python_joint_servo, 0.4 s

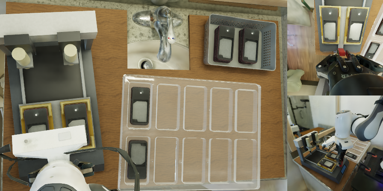R joints -65 7 100 -157 -16 154 -143, 308 248 110, 0 0 -100, 19 -98 -1, 34. Camera 435 236 868, 8 -23 -97, 6 -97 23
arm.servo_j([-1.126, 0.122, 1.742, -2.736, -0.276, 2.692, -2.491])
arm.gripper.move(0.034)

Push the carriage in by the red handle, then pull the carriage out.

arm.servo_j([-0.957, 0.075, 1.582, -2.718, -0.206, 2.717, -2.538])
arm.gripper.move(0.000)
